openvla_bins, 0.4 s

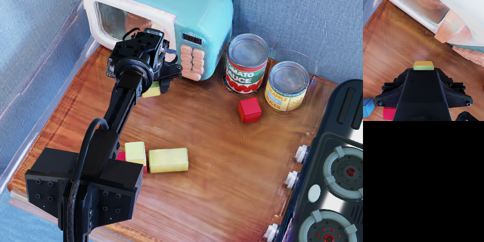R -51 -58 928, -4 27 96, 98 -17 9, 29. Camera 862, 0 -46 -89

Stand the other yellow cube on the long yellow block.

128 128 128 128 128 128 0
